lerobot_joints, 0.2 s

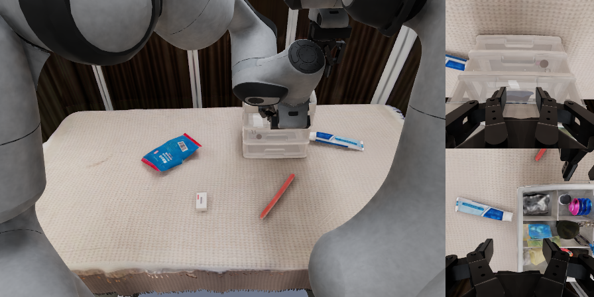R joints 0 18 -3 -98 1 116 131, 647 -271 270, 0 0 -100, -2 100 0, 63. L joints -40 19 1 -117 57 153 45, 538 -160 187, 58 1 -82, -3 100 -1, 40. Camera -153 -36 675, 75 5 -66, 4 -100 -3
{"right_j1.pos": 0.3, "right_j2.pos": 18.2, "right_j3.pos": -2.5, "right_j4.pos": -97.7, "right_j5.pos": 0.9, "right_j6.pos": 115.9, "right_j7.pos": 131.5, "right_grip.pos": 75, "left_j1.pos": -40.4, "left_j2.pos": 19.4, "left_j3.pos": 0.9, "left_j4.pos": -117.2, "left_j5.pos": 57.2, "left_j6.pos": 153.4, "left_j7.pos": 44.7, "left_grip.pos": 47}

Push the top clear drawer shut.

{"right_j1.pos": 0.3, "right_j2.pos": 18.2, "right_j3.pos": -2.6, "right_j4.pos": -97.7, "right_j5.pos": 0.9, "right_j6.pos": 115.9, "right_j7.pos": 131.5, "right_grip.pos": 75, "left_j1.pos": -40.3, "left_j2.pos": 22.2, "left_j3.pos": 0.9, "left_j4.pos": -114.8, "left_j5.pos": 56.2, "left_j6.pos": 153.9, "left_j7.pos": 46.4, "left_grip.pos": 48}
